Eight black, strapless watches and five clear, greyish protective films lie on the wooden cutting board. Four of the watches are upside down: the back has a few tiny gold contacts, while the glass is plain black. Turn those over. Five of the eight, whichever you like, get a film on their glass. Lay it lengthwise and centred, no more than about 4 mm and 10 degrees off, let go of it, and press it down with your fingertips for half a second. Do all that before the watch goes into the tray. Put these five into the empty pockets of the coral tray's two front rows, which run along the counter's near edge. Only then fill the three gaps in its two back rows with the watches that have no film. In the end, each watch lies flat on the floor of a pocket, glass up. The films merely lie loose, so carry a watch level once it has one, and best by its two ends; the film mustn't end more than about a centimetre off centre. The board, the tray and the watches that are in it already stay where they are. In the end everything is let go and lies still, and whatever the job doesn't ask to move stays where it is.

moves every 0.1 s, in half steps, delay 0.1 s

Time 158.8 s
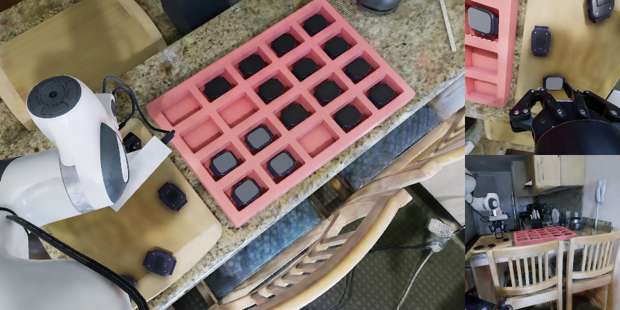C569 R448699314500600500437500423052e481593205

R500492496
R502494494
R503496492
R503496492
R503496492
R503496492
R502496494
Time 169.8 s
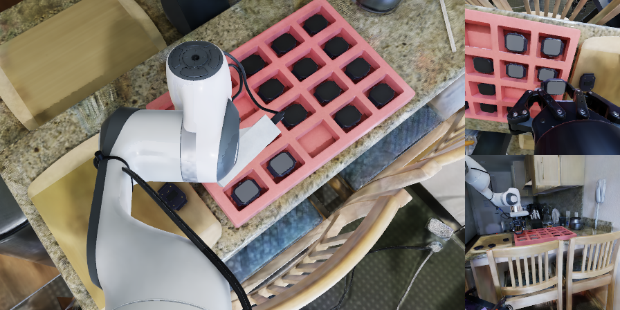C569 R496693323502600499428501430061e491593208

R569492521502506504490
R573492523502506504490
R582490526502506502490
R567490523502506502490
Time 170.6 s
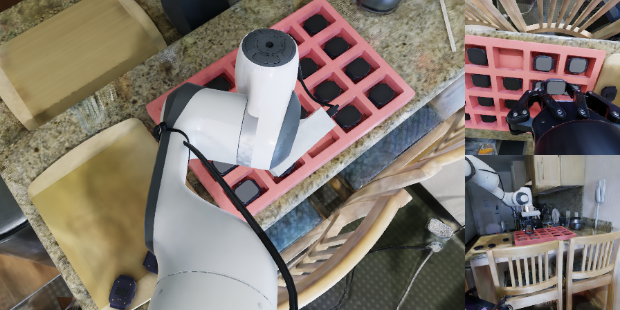C569 R519693328501600499425500434061e495596214

R572490525502506502490
R574490527502506502490
R584490530502508502490
R570490525502506502490
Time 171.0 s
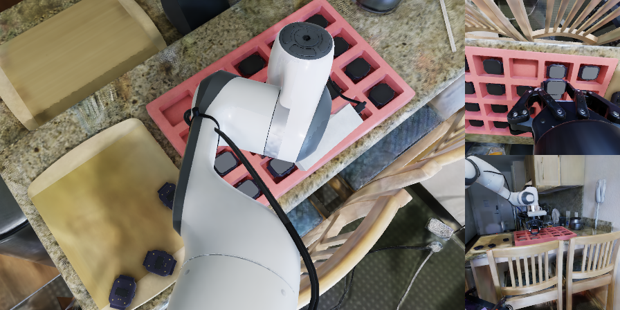C569 R529693330501600499423500436061e497598217

R574494525502506502490
R572494527504506502490
R570494527504506502490
R561492524504504502490
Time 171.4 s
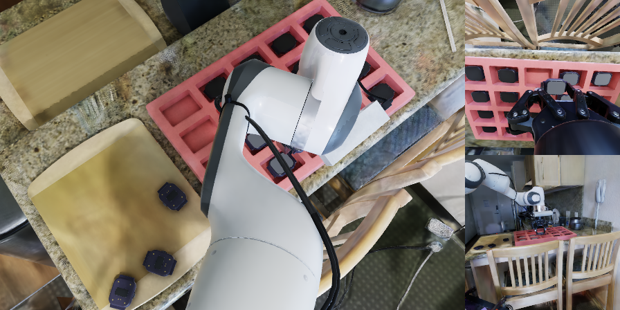C569 R542694333501600498421500439061e501602222

R549500521
R535506518502504500490
R527510516
R521510515
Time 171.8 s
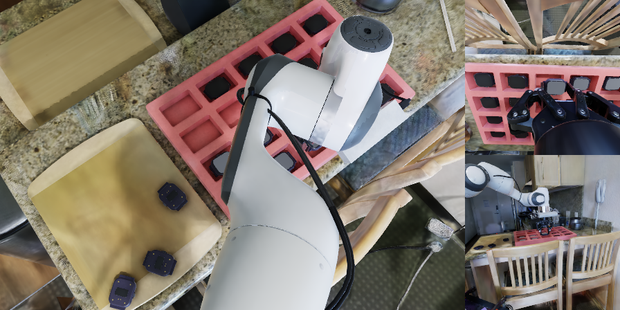C569 R549696334501600498420499440061e503605226

R515502513
R511500511
R507498511
R505500508506502502490
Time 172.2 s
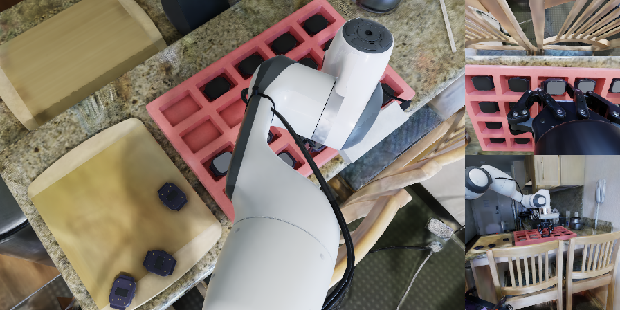C569 R551699335501600497420499440061e504607228

R505504510506502502490
R507504511506502500490
R507498511506502500490
R507498511506502500490
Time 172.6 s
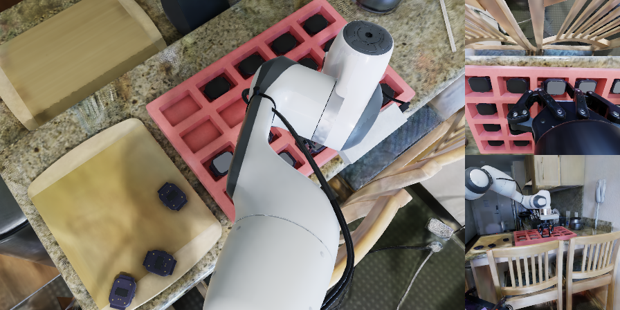C569 R550700335500600497420498440061e504608228

R507498511506502500490
R507498511506502500490
R507498511506502500490
R507498511506502498490
R507498509506500498490
R504498506
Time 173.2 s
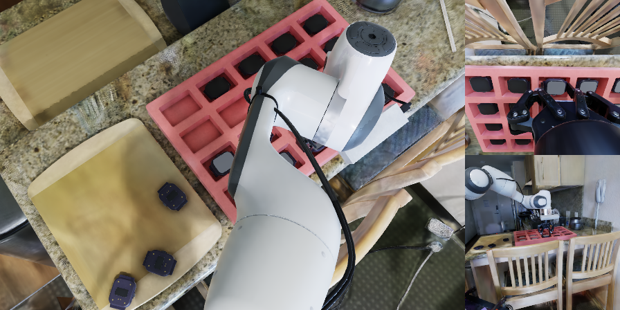C569 R551700336499600498419499441061e504608228

hold
R496496498
R496496498
R496502498
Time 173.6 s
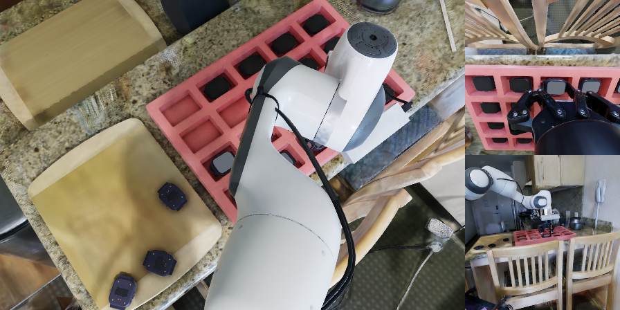C569 R552700336500600500419500441061e504608229

R496508496
R496508496
R496508494
R496508494
R496508494
R496508494
R496508494
R496508494
R496508494
R496506494500500500514
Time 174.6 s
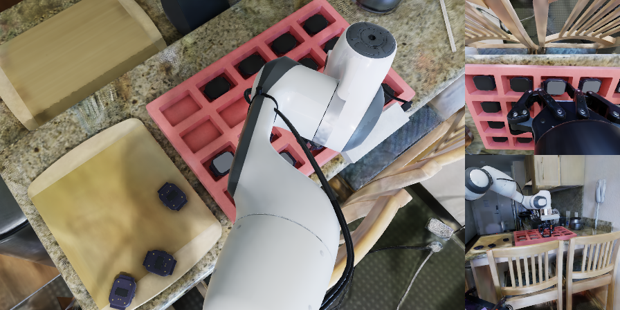C569 R552700337500600500420500441061e504608229

R496506494500500500505
R496488494498498500505
R498468494496494498500
R481456485490482493500
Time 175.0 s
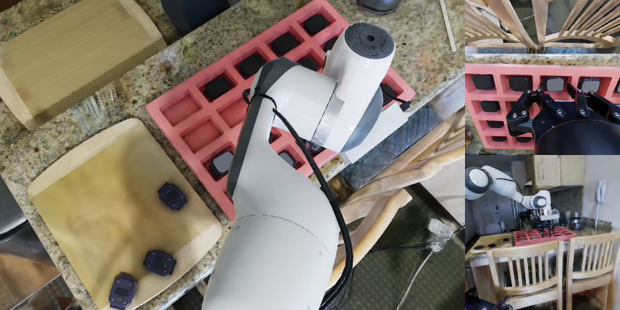C569 R551700337500600500420500440065e503607228

R460448473483470487500
R441452460477460480500
R429458453475456478500
R425470447476454476500
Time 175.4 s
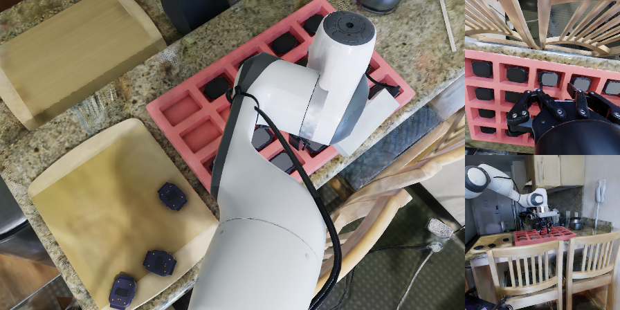C569 R547696336504600497428501431065e501606227

R428480441476454474500
R430486435478454474500
R430486433480454473500
R430484433482454473500
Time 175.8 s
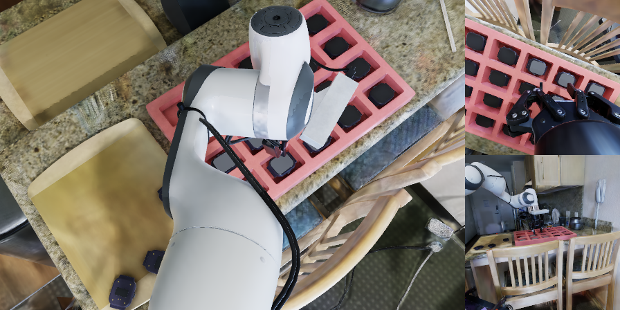C569 R533694332520597490449501414065e494603223

R432484437486454471500
R432482441490454471500
R434484443492454471500
R434484445494452470500
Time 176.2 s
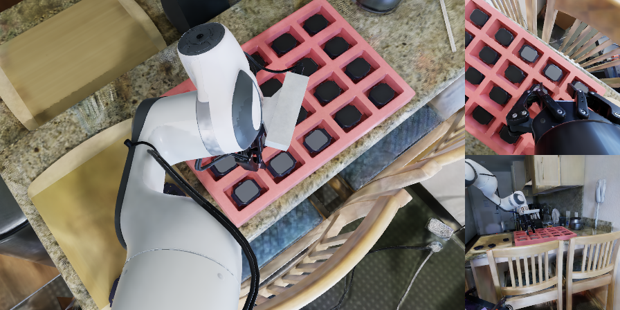C569 R523694326533594488468500405065e490599218

R436484446496452470500
R435482448500454470500
R435482450502454470500
R437480450506456468500
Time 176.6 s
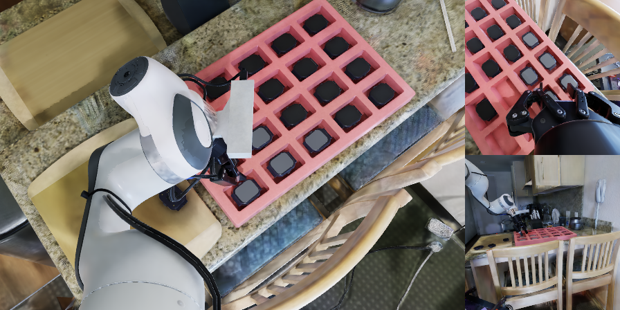C569 R509694320549587496496498400065e487594209

R437480452508456468500
R437480454510456469500
R437478456512456469500
R437476458514456471500
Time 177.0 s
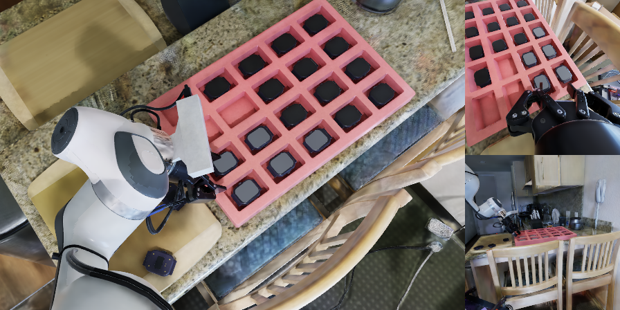C569 R498694314560579510520497402065e485591202

R437476460516456471500
R437474460520456473500
R436474462522456473500
R438474464524456476500
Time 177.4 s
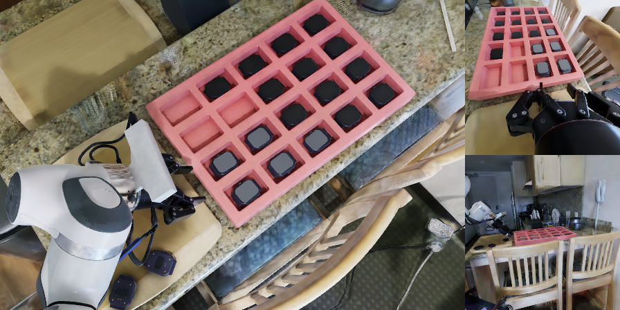C569 R486694309566570529543497410065e485589194

R442474468524458478500
R458474475521468483500
R467476482521474485500
R475474488519478487500
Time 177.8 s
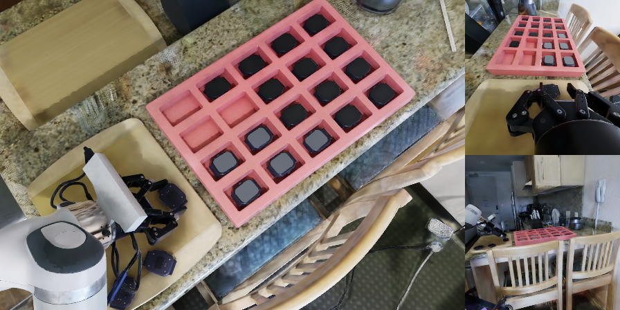C569 R476695303564561546561497421065e486587189

R476476492519480489500
R478476495519482491500
R482474499518486493500
R486476501518488495500
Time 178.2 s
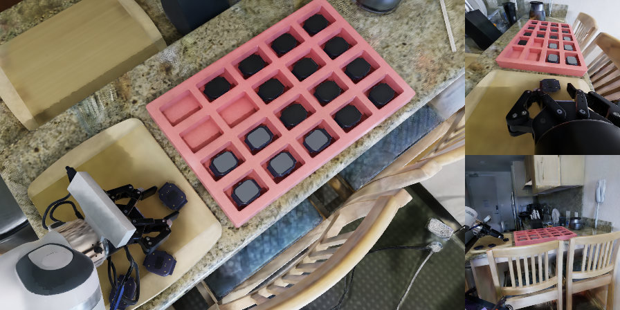C569 R472696301562556555568496427065e486587186

R488478501518488495500
R488480503518488495500
R488482501516488495500
R492480503516492497500
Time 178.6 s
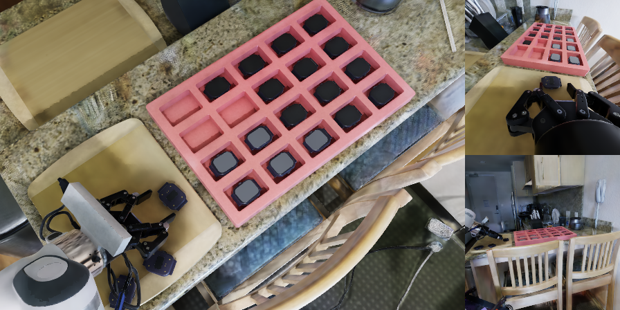C569 R470697300560554559572496431065e486587186

R495476508514494497500
R497472510514496499500
R497470512514498499500
R497470512514498499500
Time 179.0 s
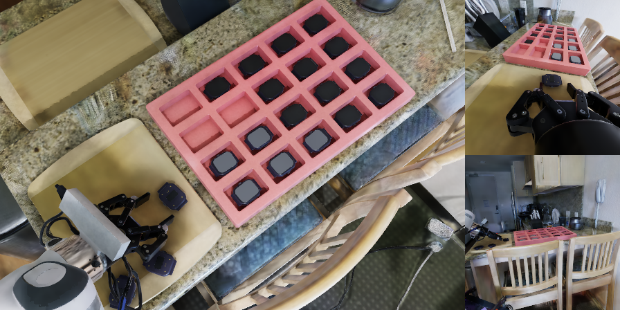C569 R469698299559552562574496433065e486587185

R497470510514498499500
R501474508512500499500
R506480504508500499500
R510486501
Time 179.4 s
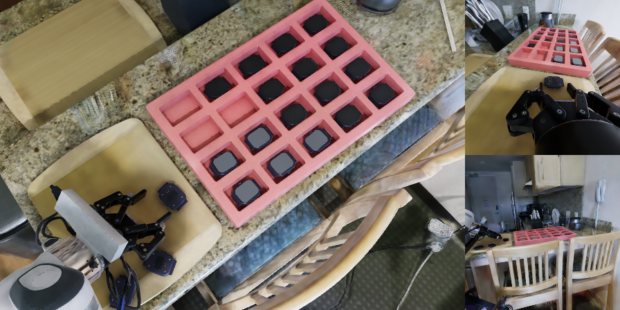C569 R468695300558550565575500434065e486587185

R508494501
R506498498
hold
hold
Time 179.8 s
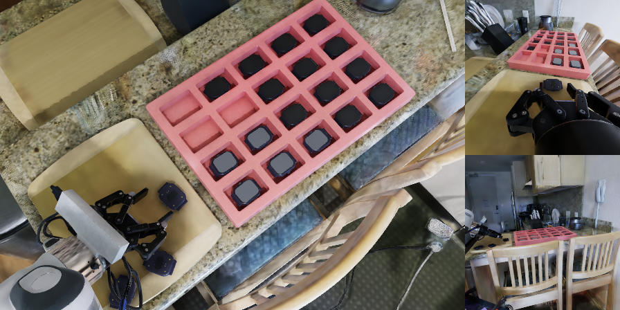C569 R469694300558548566575500434065e487586184

hold
hold
R511508515498502500512
R520514525500502500512
R522516530498500500510
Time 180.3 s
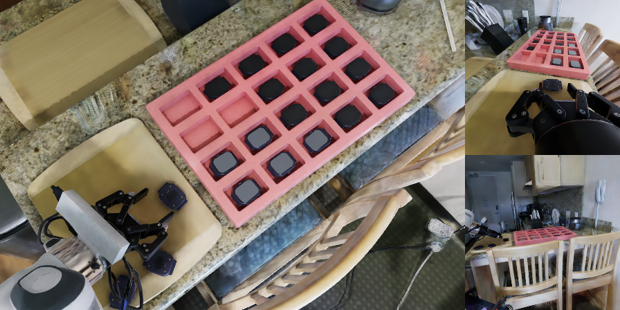C569 R470694301559548565575500433072e487586184

R520524531
R512530531
R508530531
R504530530
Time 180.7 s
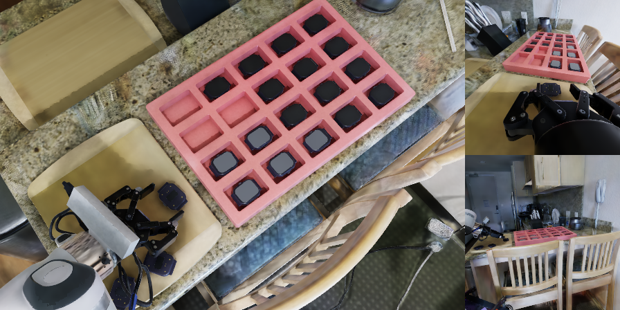C569 R474695303560547565574499433077e487587185

R500524528
R496526524
R493528522
R493530522
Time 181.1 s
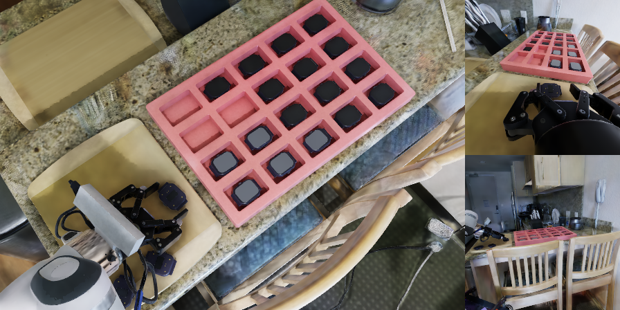C569 R475697304560547565574499433077e486587187

R493528522
R493524522
R493520522
R493516520
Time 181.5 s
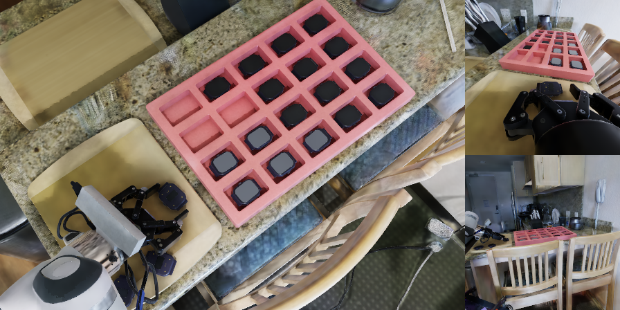C569 R475699304560547565574499433077e485587188

R493514520
R493512520
R493512520
R495512518
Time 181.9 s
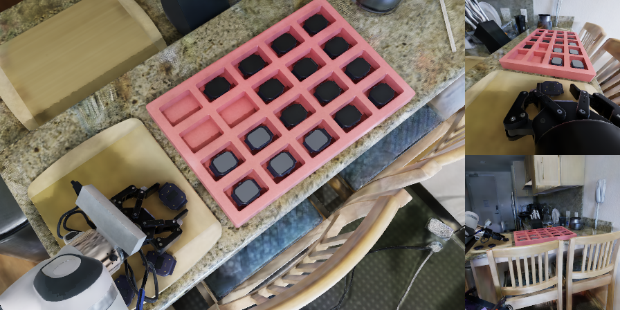C569 R475700305559547565574499433077e485588189

R495508512
R496506506
R496502502
R496498498
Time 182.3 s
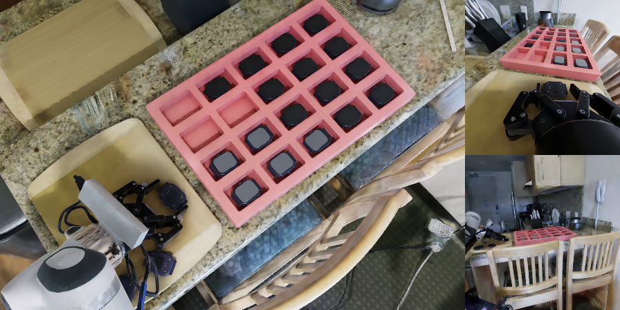C569 R475701307559549565574500433077e484588191

R498496496
R498496496
R500496496
R502496496
